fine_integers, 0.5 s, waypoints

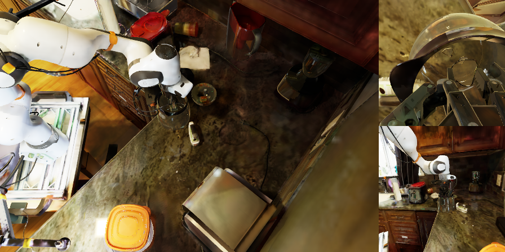R 577 107 473, 1 0 -100, -19 98 0, 33. Camera 635 -477 1446, 1 45 -90, 100 -2 0
57663,10712,47347,-2976,31222,-48,3253

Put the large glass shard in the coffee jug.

57558,10645,47386,-3007,31219,-87,4753
